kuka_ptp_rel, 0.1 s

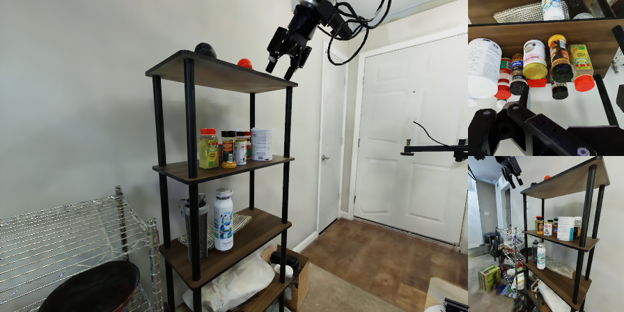R joints 1 -33 4 -111 4 113 5, 488 71 649, 52 6 -85, -2 100 6, 88. Camera 128 552 504, 75 -64 -16, -65 -76 0

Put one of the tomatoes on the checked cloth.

PTP_REL {A1 -0.23, A2 2.10, A3 -0.45, A4 3.54, A5 -0.27, A6 1.52, A7 -0.78}
